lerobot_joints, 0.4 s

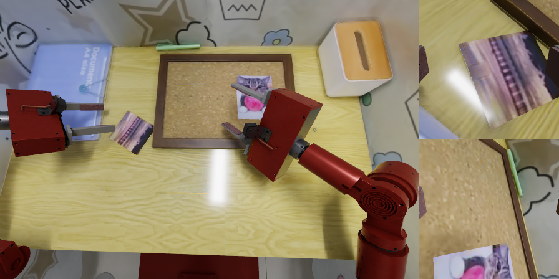R joints 110 -85 -98 -101 43 64 -87, 454 -110 109, 64 63 -44, 66 -17 73, 93. L joints -102 -90 95 -116 -42 97 23, 443 223 64, 30 -68 -66, -76 -59 27, 83. Camera 276 -70 512, 24 3 -97, 2 -100 -3
{"right_j1.pos": 109.7, "right_j2.pos": -84.9, "right_j3.pos": -98.4, "right_j4.pos": -100.7, "right_j5.pos": 42.6, "right_j6.pos": 64.0, "right_j7.pos": -86.9, "right_grip.pos": 99, "left_j1.pos": -102.1, "left_j2.pos": -89.8, "left_j3.pos": 94.9, "left_j4.pos": -115.7, "left_j5.pos": -42.3, "left_j6.pos": 96.8, "left_j7.pos": 22.8, "left_grip.pos": 88}

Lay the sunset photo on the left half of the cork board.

{"right_j1.pos": 115.8, "right_j2.pos": -94.5, "right_j3.pos": -99.5, "right_j4.pos": -83.4, "right_j5.pos": 52.9, "right_j6.pos": 65.0, "right_j7.pos": -83.9, "right_grip.pos": 100, "left_j1.pos": -114.7, "left_j2.pos": -93.2, "left_j3.pos": 94.2, "left_j4.pos": -115.1, "left_j5.pos": -27.0, "left_j6.pos": 116.9, "left_j7.pos": -10.5, "left_grip.pos": 100}
